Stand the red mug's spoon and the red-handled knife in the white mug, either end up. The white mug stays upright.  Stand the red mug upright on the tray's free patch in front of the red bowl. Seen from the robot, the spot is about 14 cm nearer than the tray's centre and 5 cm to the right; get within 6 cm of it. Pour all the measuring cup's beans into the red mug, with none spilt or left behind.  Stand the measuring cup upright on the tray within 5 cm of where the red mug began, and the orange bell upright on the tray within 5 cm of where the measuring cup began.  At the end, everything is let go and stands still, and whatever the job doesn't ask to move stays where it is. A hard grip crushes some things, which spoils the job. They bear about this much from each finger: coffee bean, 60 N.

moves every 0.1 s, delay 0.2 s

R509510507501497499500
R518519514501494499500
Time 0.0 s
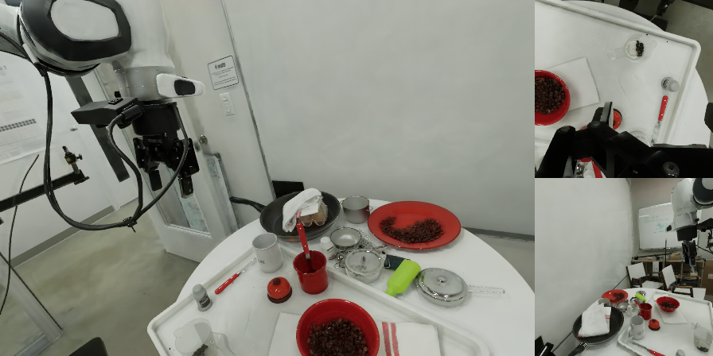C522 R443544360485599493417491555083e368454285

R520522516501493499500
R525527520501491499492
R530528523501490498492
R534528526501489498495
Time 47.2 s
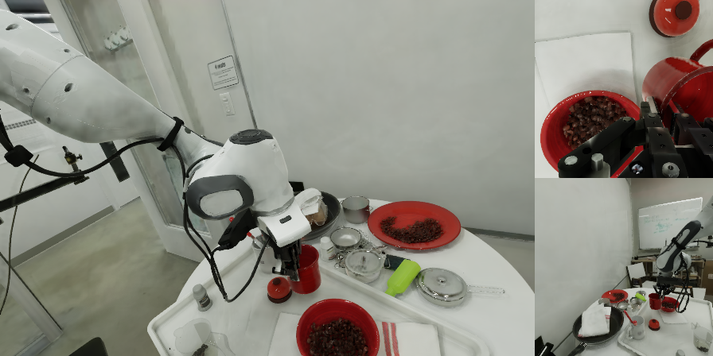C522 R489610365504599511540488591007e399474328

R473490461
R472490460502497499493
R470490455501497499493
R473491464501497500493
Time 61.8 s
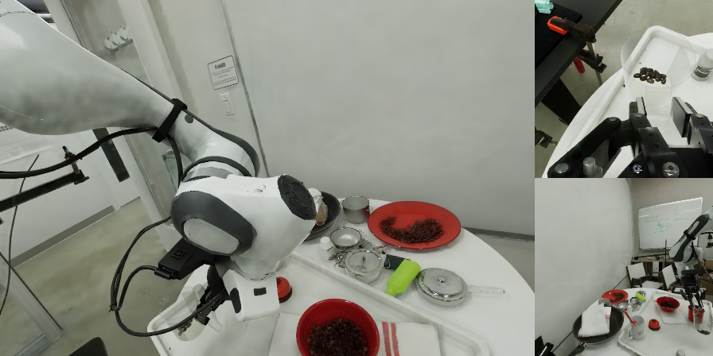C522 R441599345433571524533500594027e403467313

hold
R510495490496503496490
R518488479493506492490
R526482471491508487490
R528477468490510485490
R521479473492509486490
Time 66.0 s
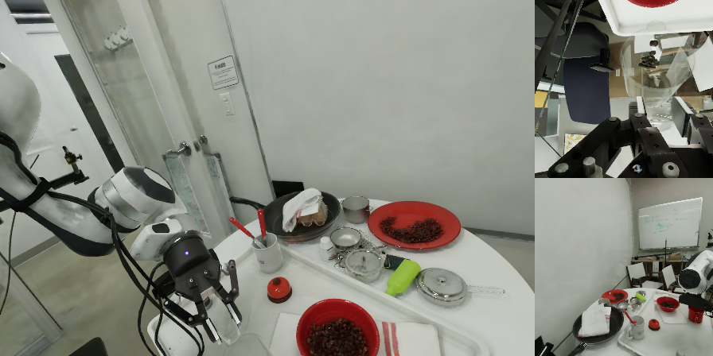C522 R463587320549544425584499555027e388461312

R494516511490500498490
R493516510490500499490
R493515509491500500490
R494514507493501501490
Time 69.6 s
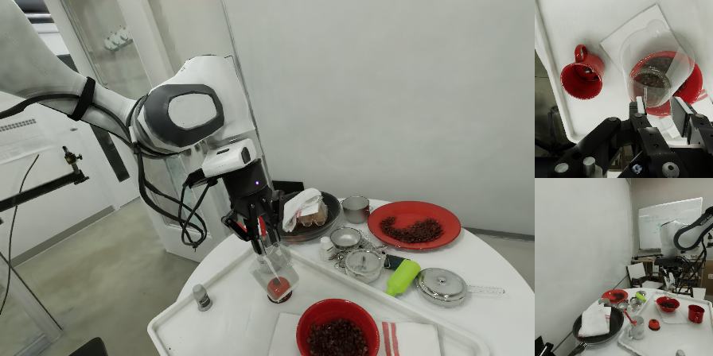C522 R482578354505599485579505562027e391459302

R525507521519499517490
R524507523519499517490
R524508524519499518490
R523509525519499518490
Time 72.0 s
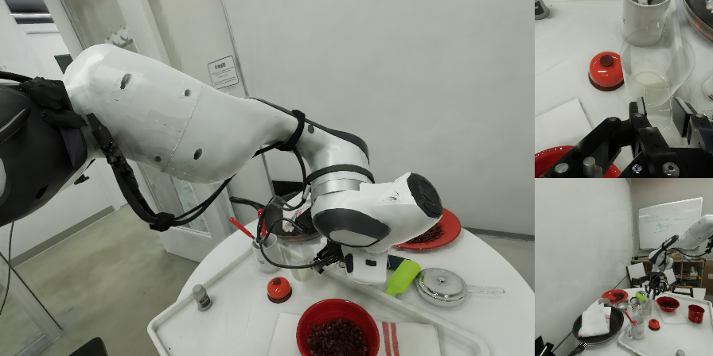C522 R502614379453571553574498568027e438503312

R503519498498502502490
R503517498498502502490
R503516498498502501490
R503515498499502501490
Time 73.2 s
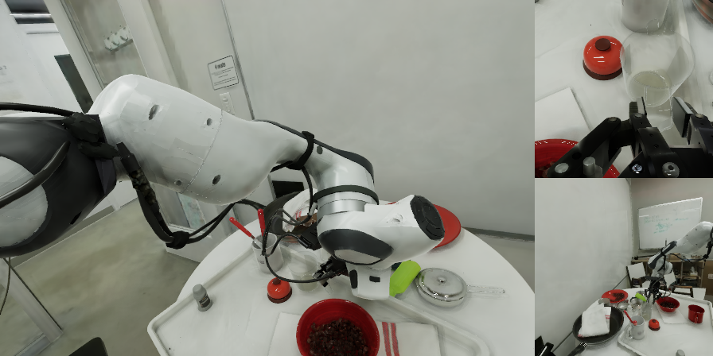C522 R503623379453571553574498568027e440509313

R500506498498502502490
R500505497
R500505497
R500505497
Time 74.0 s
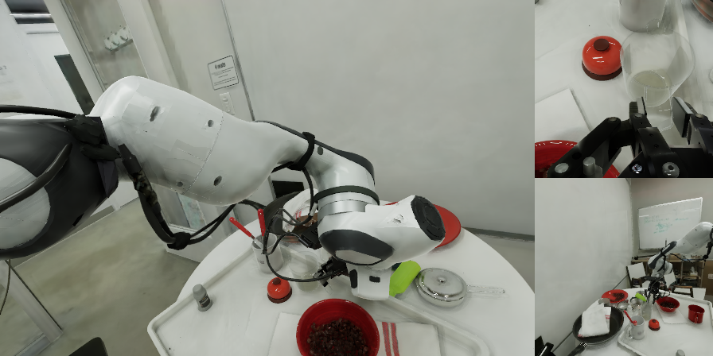C522 R503623379453571553575500567027e440509313

R499503497499500500510
R501500498
R501496499
R501496499
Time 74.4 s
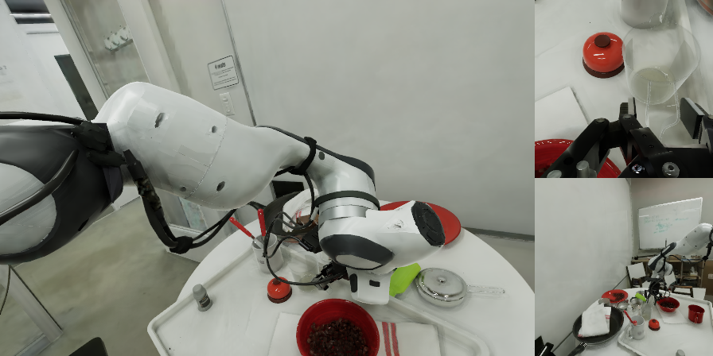C522 R503626379453570553575501566043e441511313

R500497499
R499498499
R498498499
R498498500
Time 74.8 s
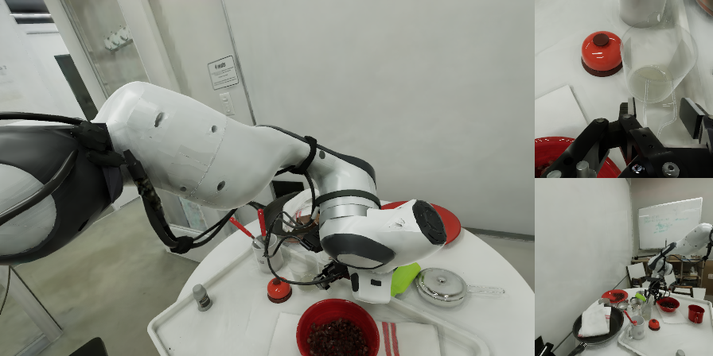C522 R504625379453571553575500566044e441511313

R498497500
R504482493
R511467486
R508460483500496496500
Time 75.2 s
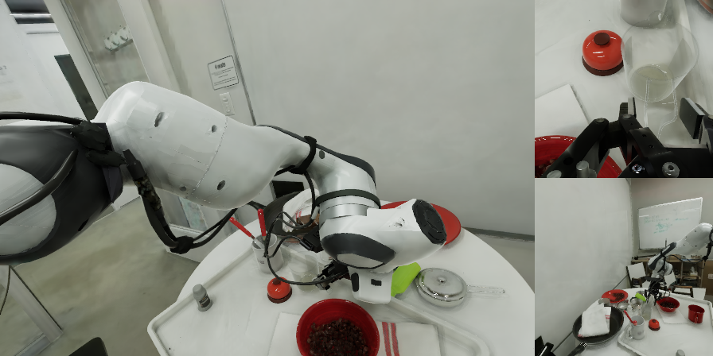C522 R504625379453571552575500567044e441510313

R502458483499491491500
R489473490498486486505
R476488496498483483505
R468502501497481480507
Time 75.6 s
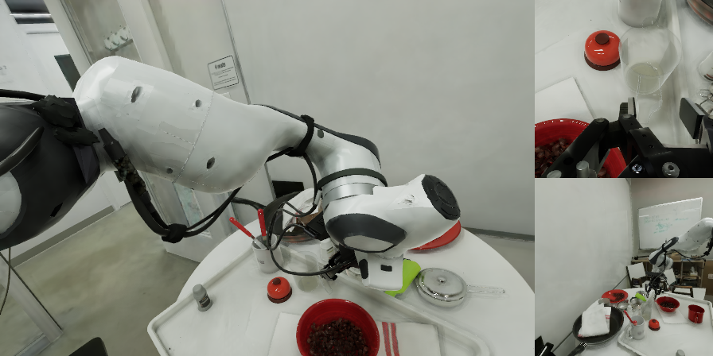C522 R508617375455574551574498568044e440506311

R465509501496480479500
R464510499496480478506
R465507497496480478500
R466505494497480478505
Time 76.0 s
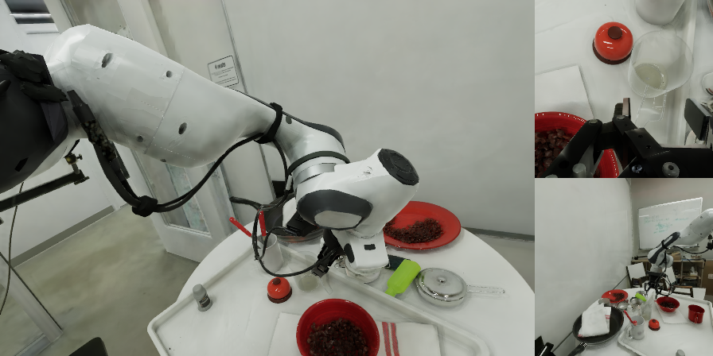C522 R503615377463583541558486580053e433496314

R467504493496480478500
R467503492496480479506
R467503492496480479500
R468504493496480479505
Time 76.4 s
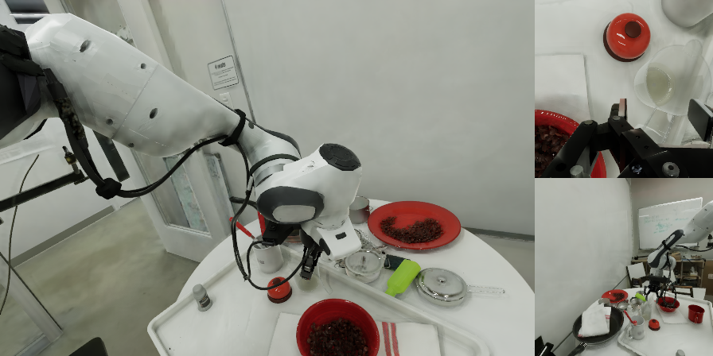C522 R496617380476592532538478590059e425487318

R468504493496480478500
R468504494496480479505
R468504494496480479500
R469503494496480479507
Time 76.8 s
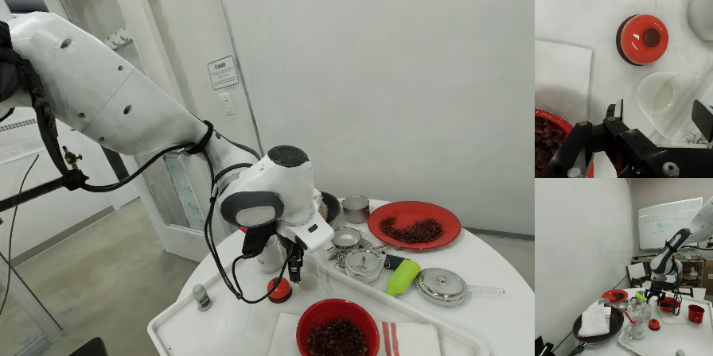C522 R490619381490596526519476595064e418482321

R470503493496480479500
R470503493495480479506
R471503493495479479500
R472504494495479479505
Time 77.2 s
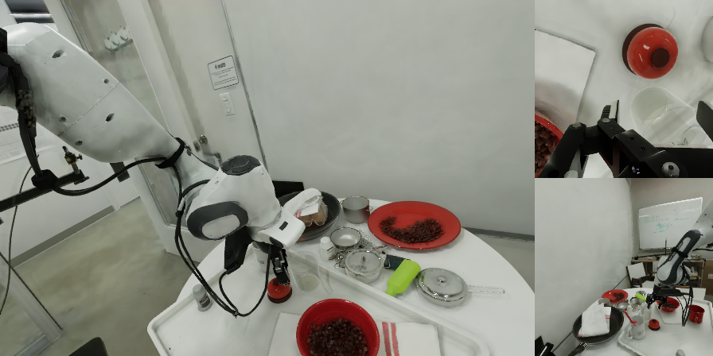C522 R482621384509597523494478597072e411478324

R473504494495480479500
R474505494495480479505
R476507494494480479500
R485507491494486485500
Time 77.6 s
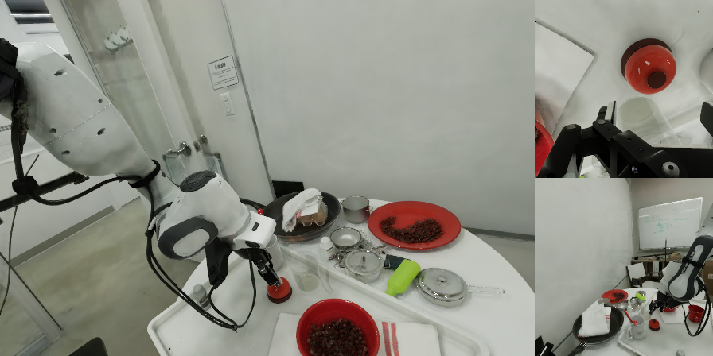C522 R474622386526594524472484595078e407478327

R494512491495489488500
R502515492495492491500
R507516492496493492500
R508517492496494493500
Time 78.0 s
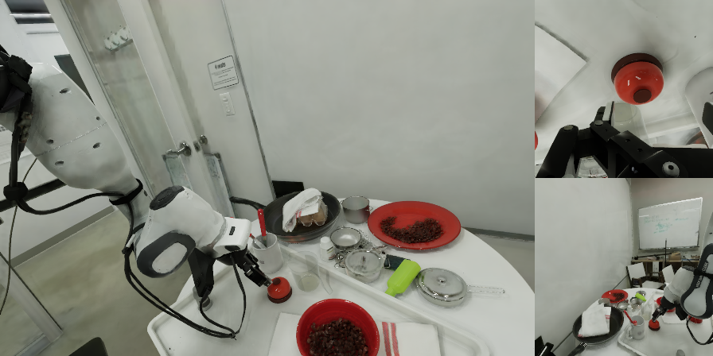C522 R467623387536590526458491590080e403479332

R508516494496494494500
R507516495496495494500
R508515497496495494500
R508515499496495494500
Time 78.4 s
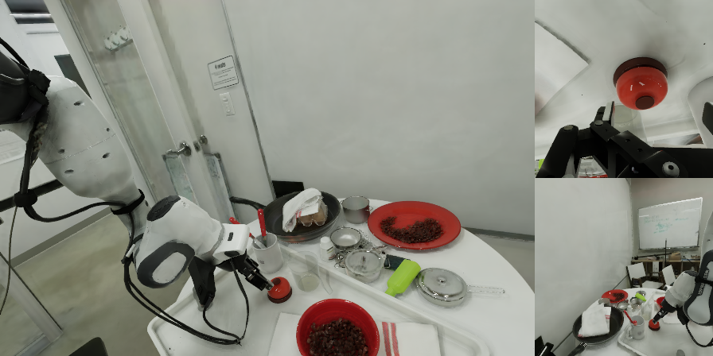C522 R467626387539588526454494588080e405482335

R509512498496496495500
R509509496497496496500
R510507495497497496500
R509505494497498497500
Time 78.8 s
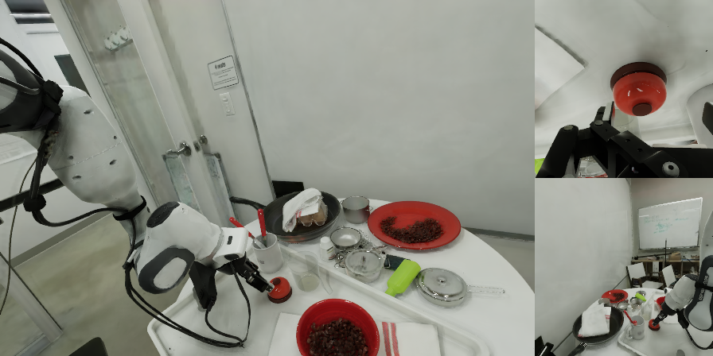C522 R467629388541587527451496587080e405485337

R509505493497498497500
R509505493497498497500
R508504494497498498500
R505504497
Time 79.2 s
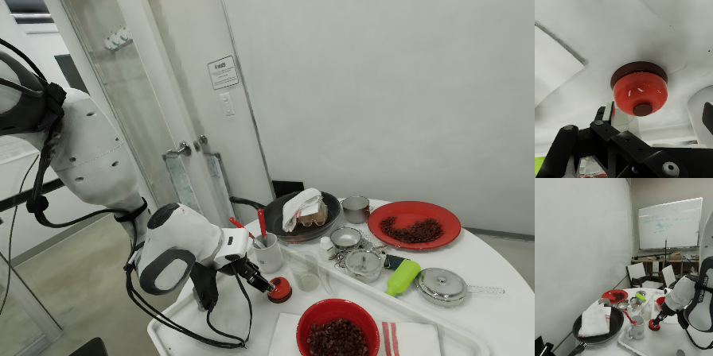C522 R468630388541587527450497587080e405486338

R502502499
hold
hold
hold
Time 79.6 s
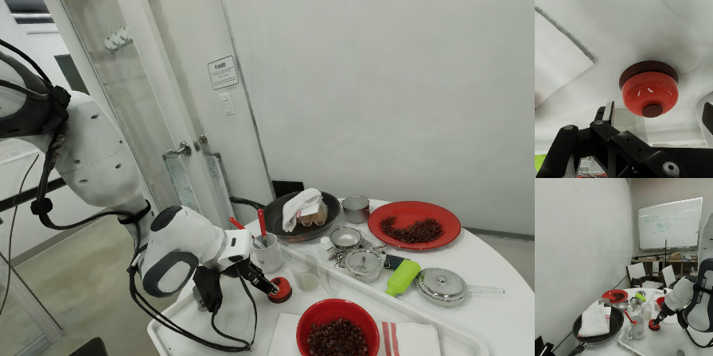C522 R470631386542587526448500586080e406487339

hold
hold
hold
hold
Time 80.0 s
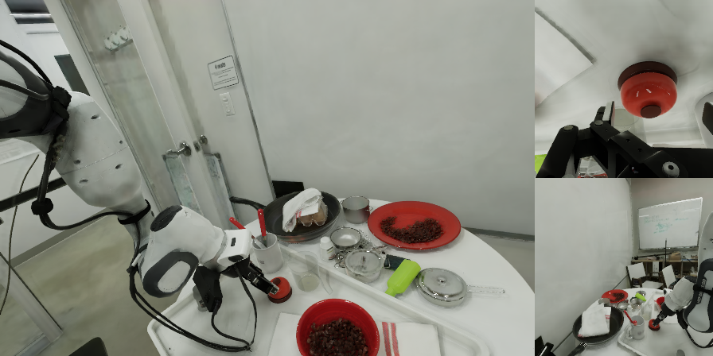C522 R469631387542587526448500586080e406487339

hold
hold
hold
R502506502498498504500
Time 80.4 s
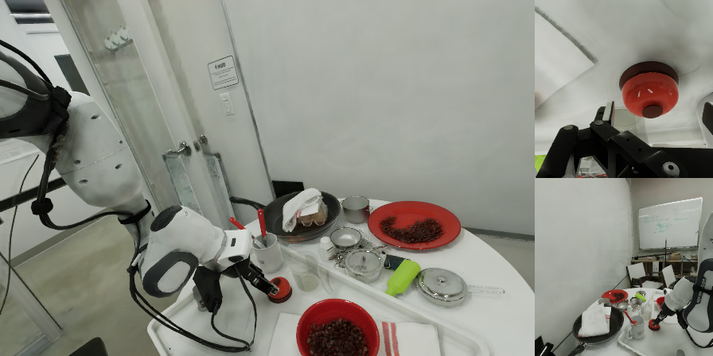C522 R470631386543587525449500586080e406487339

R505513503495496507500
R509521505493493511500
R514526506492491513500
R517530506491490514500
R519533505490490515500
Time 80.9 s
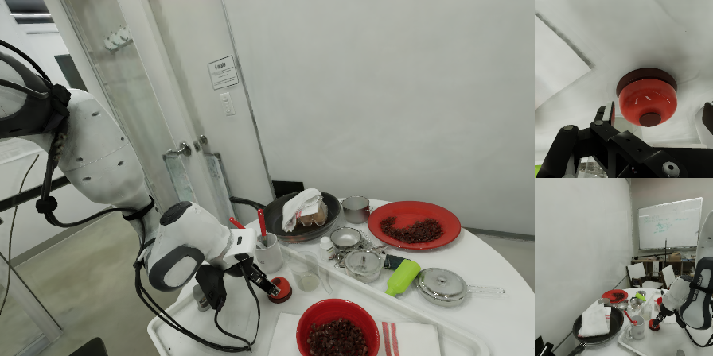C522 R470634387535591522446501584080e406487339

R514527504493493510500
R510519504496495506500
R505513502498497503500
R501510501
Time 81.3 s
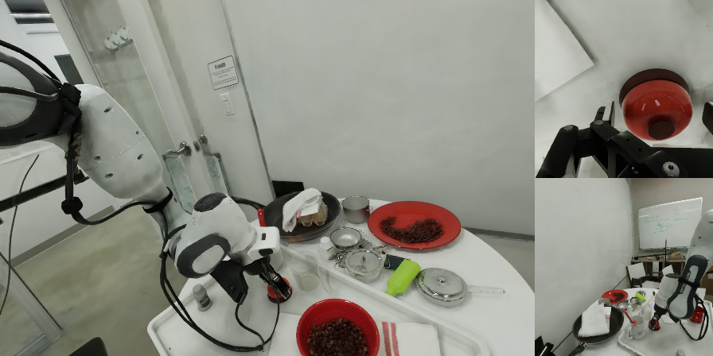C522 R474640388522596517439500580080e411490337

R500507500499498501460
R500506499499499501460
R501505499500499501460
R501504499500501501460
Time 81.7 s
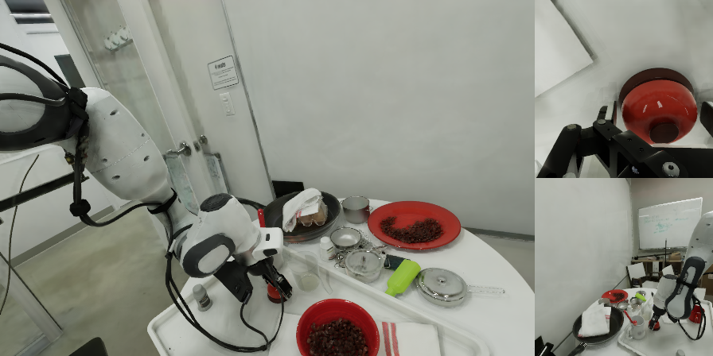C522 R474642389521596516438500578077e412492338

R500504499500501501460
R499504499500501501460
R498504499500501501460
R498504499
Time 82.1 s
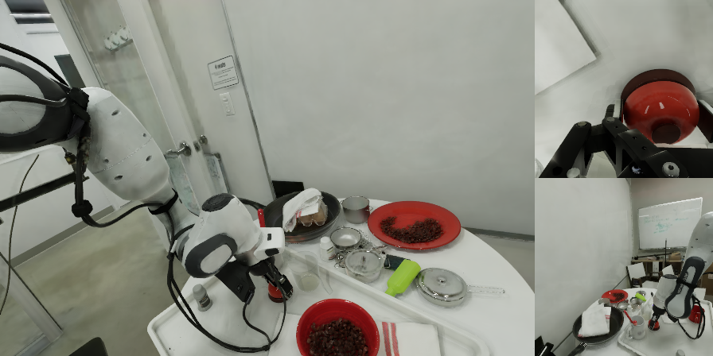C522 R475642389520597516437500577066e413492337

R498504499
R498504499
R498504499
R495493497
R493481495
R489464492
R486447489
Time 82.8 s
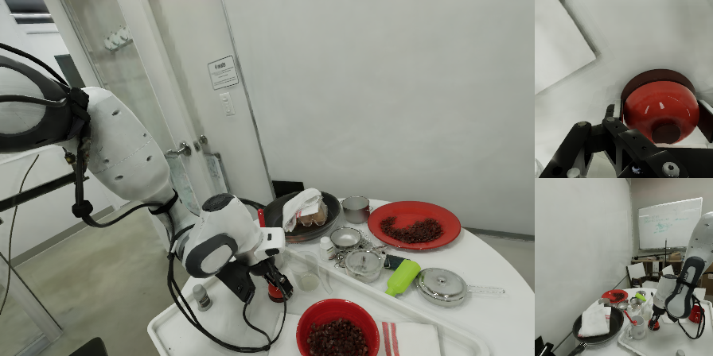C522 R475642389520597516437500577066e413491337

R486450489
R486460489
R487474490
R489485490
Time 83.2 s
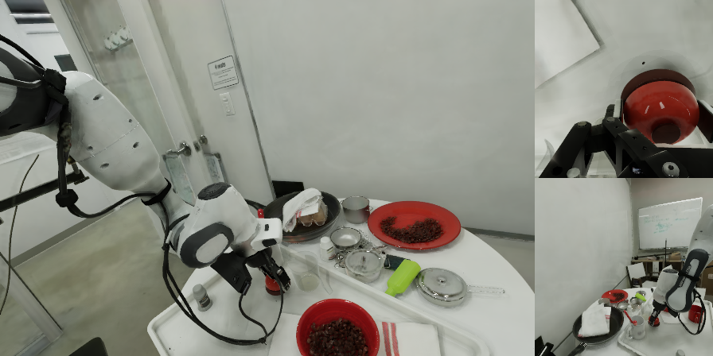C522 R475633389520597517437499577066e410486334

R491490491
R493491493
R494490495
R496491498
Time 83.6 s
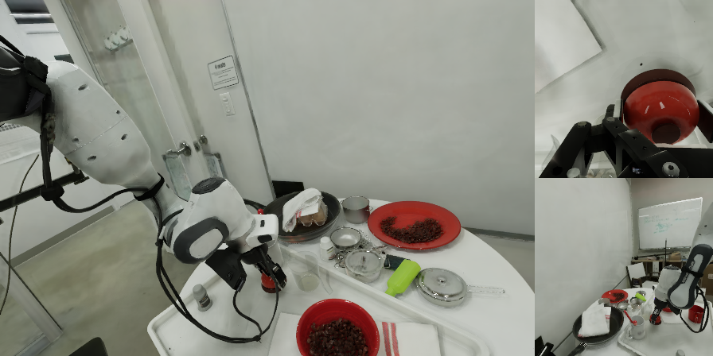C522 R473631387519597516437499578066e408483333

R498494499
R500497500
hold
R502502500
